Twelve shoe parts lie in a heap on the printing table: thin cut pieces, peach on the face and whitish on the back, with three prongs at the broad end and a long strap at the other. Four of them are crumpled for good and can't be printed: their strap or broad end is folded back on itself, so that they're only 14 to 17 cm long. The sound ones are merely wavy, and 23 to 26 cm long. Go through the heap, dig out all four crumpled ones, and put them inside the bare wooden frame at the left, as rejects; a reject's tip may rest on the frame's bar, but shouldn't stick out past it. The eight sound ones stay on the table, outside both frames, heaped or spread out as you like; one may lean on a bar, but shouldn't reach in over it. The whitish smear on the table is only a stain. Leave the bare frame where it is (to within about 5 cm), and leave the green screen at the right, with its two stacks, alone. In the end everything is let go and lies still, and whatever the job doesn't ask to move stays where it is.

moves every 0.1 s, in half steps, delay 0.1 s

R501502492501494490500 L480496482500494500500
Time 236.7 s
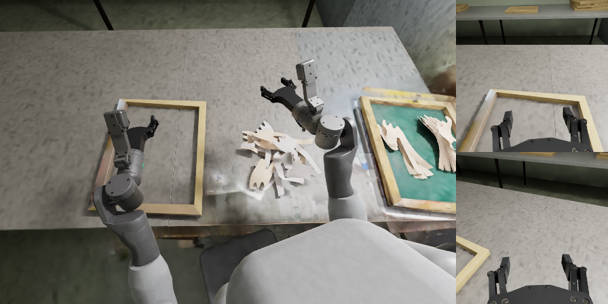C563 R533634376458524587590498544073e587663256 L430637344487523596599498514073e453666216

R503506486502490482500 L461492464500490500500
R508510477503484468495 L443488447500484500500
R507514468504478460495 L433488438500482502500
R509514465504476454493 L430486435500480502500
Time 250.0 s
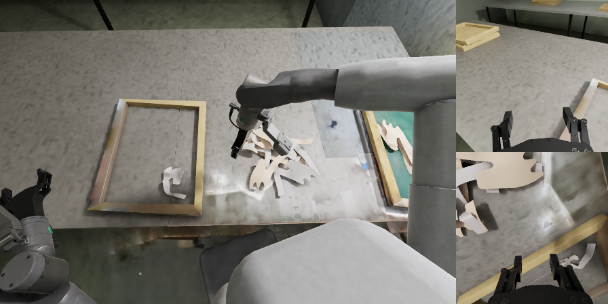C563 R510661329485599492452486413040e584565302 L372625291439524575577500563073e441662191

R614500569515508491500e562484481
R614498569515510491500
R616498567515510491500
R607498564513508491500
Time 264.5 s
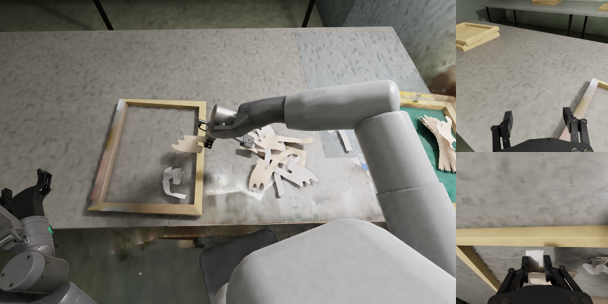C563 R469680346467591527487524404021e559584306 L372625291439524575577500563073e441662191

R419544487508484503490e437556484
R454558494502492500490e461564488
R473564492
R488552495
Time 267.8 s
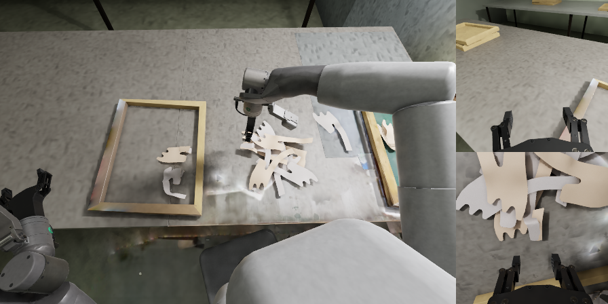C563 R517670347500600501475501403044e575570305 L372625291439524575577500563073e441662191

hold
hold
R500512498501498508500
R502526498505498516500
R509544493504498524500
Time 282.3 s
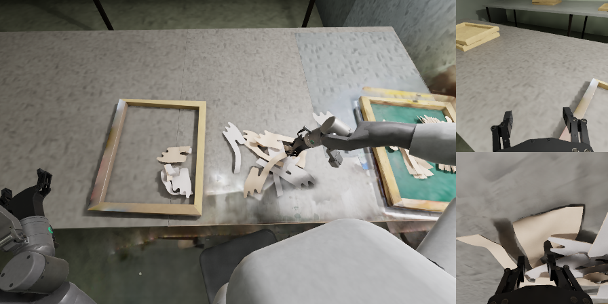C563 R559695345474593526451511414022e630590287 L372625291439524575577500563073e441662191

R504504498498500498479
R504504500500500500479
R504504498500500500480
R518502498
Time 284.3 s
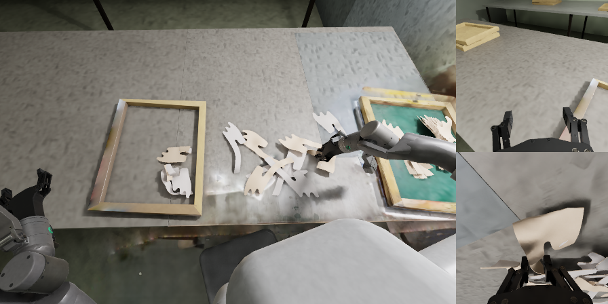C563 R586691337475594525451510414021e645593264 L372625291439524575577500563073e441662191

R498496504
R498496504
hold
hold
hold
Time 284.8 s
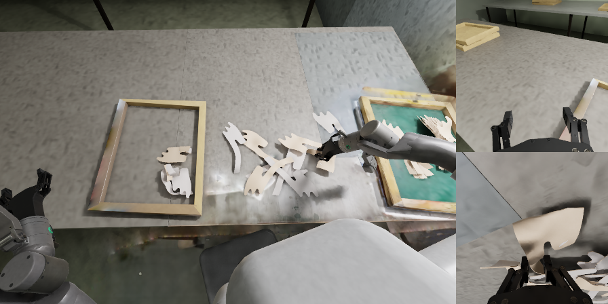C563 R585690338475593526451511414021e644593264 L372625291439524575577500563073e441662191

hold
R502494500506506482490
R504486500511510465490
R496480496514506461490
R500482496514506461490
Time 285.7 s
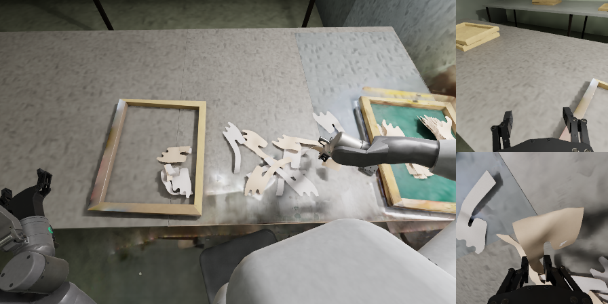C563 R590683337525587543454549426021e637590277 L372625291439524575577500563073e441662191

R532490483512504477490
R538500479507506489490
R547504474504510496490
R547500474504508500490
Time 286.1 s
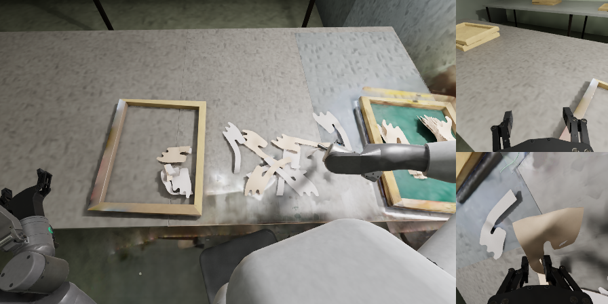C563 R597681334536580548457560432021e638591276 L372625291439524575577500563073e441662191

R536486479501508514490
R524472484495510528490
R512474495498508520490
R506488503501504506490
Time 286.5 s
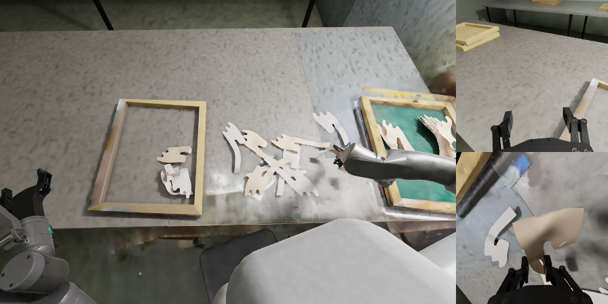C563 R603678331528585545446553435021e644593265 L372625291439524575577500563073e441662191

hold
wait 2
R478492502501506510490
R455482506500514522490
R432470516503520532490
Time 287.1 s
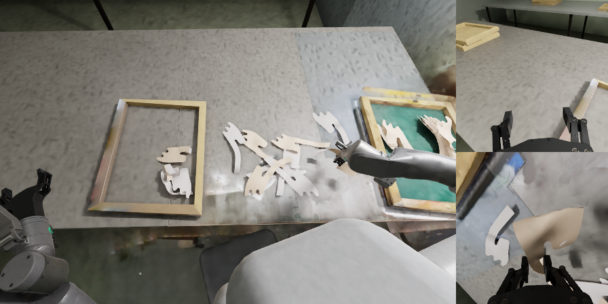C563 R598677331523587543438548437021e644593264 L372625291439524575577500563073e441662191

R422464521505524539490
R412468522503524536490
R408474522501524532490
R389490524500520526490
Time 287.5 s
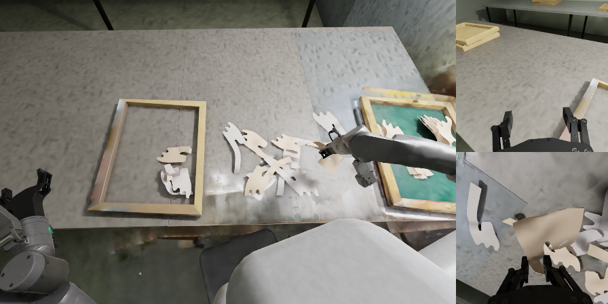C563 R580671334507591541418529451021e640590272 L372625291439524575577500563073e441662191

R373502527496516524490
R363510524494514522490
R365512524494514520490
R365514524494514520490
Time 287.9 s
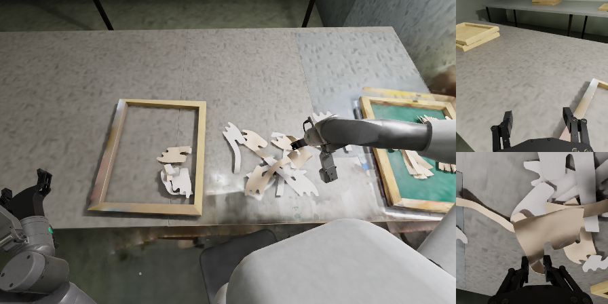C563 R553672339496593538408512462021e626586289 L372625291439524575577500563073e441662191

R363514524494516522490e412516568
R361514522494516522490e410524560
R362516520492516523490
R361516522492516523490
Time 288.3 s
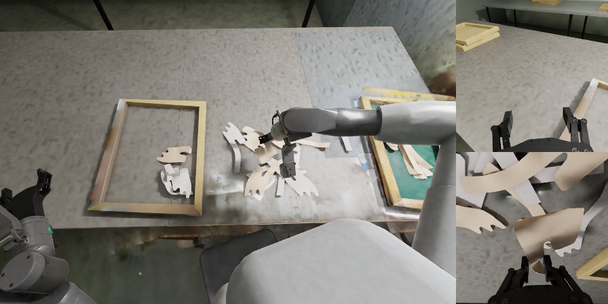C563 R525674344485593535404495473021e607588302 L372625291439524575577500563073e441662191

R363514522494516522490
R362514520494516522490
R362516520492516523490
R361516522492516523490
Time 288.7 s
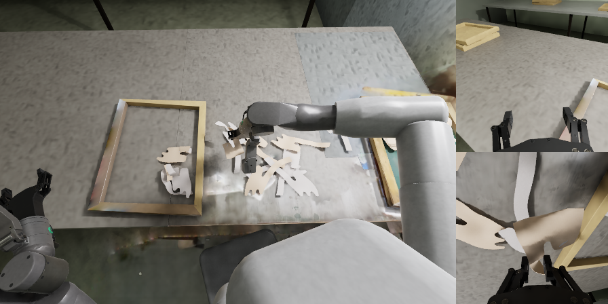C563 R496677349474591533404478485021e588594308 L372625291439524575577500563073e441662191

R363516522492518521490
R362514520492518521490
R362514520494516524490
R374522519494516522490e396550477
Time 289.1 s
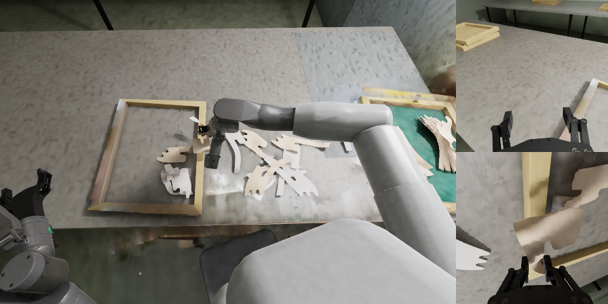C563 R468679354463587533408462498021e567602307 L372625291439524575577500563073e441662191

R388530516492514517490e397550467
R425548509495508510490
R459562504
R488558503
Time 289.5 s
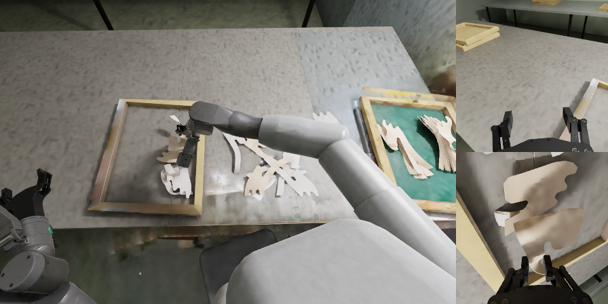C563 R451686356458584533411454504021e551609302 L372625291439524575577500563073e441662191

R498544498
R504526498498500498520
R502512498498500498520
R500502500500500500518
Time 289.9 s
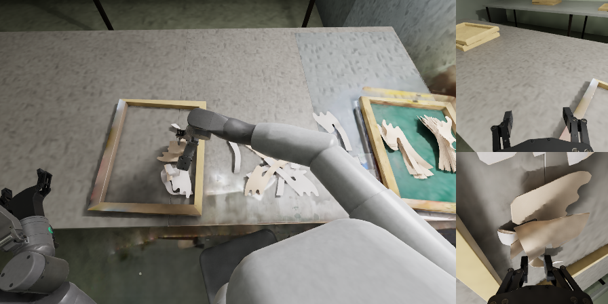C563 R451691357459585533411455505036e547612300 L372625291439524575577500563073e441662191

hold
hold
hold
hold
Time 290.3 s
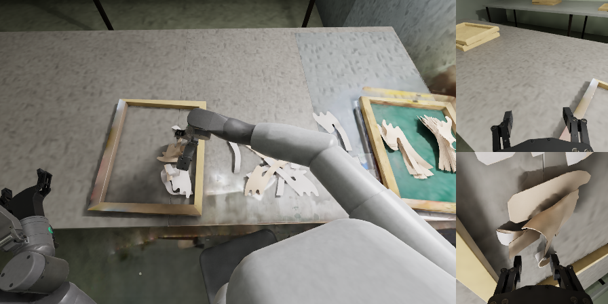C563 R451692356458585533411455505040e549611301 L372625291439524575577500563073e441662191

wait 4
R513478491
R524456484
R545432496498502500500
R558422505496504498500
R582412525496508496500
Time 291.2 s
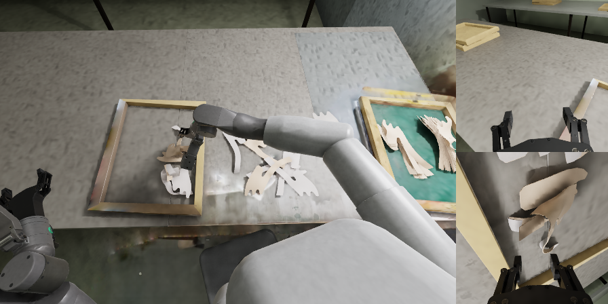C563 R460682355461586532410456507040e560607305 L372625291439524575577500563073e441662191

R594408531494508497500
R612424532494510495505
R622444527494510495505
R629460522495510493508
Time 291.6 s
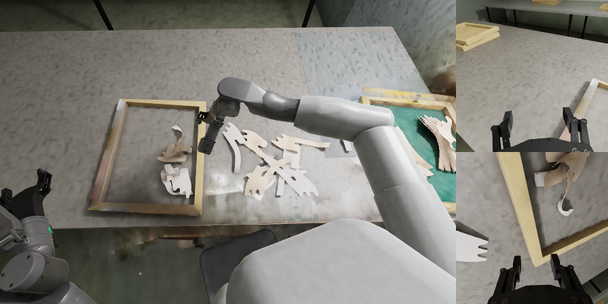C563 R482668360466589530409460515044e577599308 L372625291439524575577500563073e441662191

R635466522495512493506
R635470520495510493509
R637472522493510493506
R637470522492512495509
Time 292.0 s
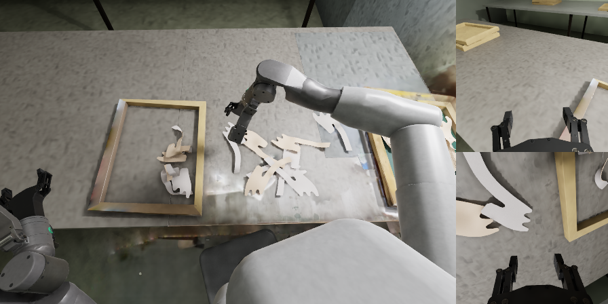C563 R510663364473593527409467524054e596595306 L372625291439524575577500563073e441662191

R637470522494512495507
R637470522495512493509
R635470520495512493506
R631472522495512493509
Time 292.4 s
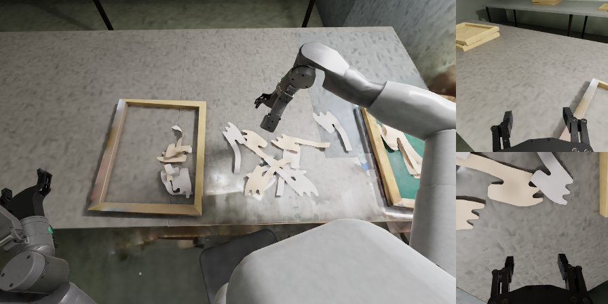C563 R538658367480595524410472533065e611592301 L372625291439524575577500563073e441662191

R625474521495512493506
R595478517496510496506e534472477
R569482512498506498500e524470482
R535488509
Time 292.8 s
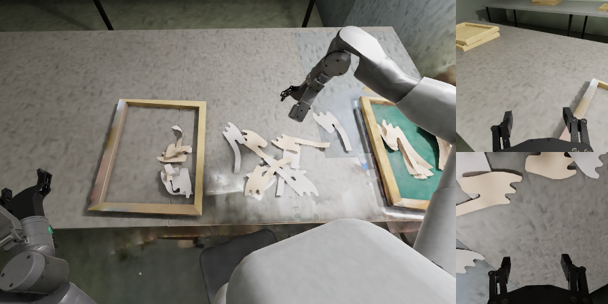C563 R558654370484596522411477539072e619589296 L372625291439524575577500563073e441662191

R513494507
hold
hold
hold
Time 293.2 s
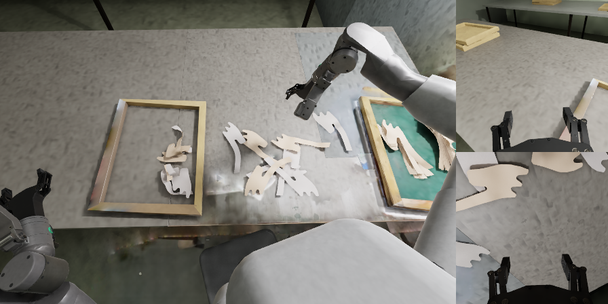C563 R559654371485596522411477540072e620587295 L372625291439524575577500563073e441662191

hold
hold
hold
hold
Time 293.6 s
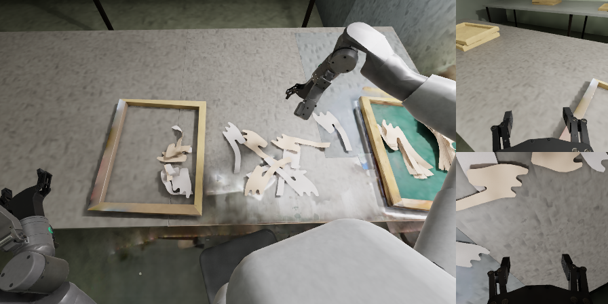C563 R559654371485596522411477540072e620587295 L372625291439524575577500563073e441662191

hold
hold
hold
hold
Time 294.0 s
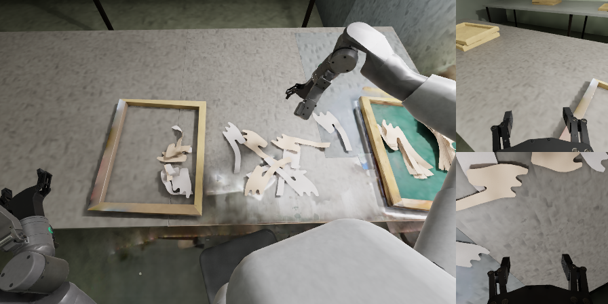C563 R559654371485596522411477539072e620587295 L372625291439524575577500563073e441662191

hold
hold
hold
hold
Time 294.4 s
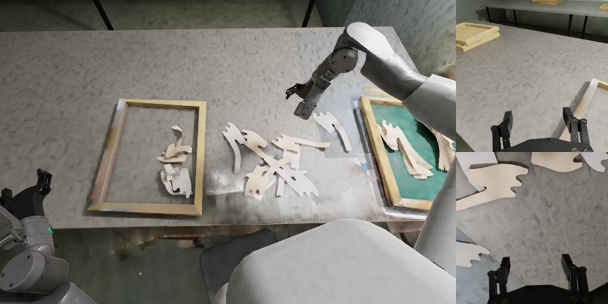C563 R559654371485596522411477539072e620587295 L372625291439524575577500563073e441662191

done
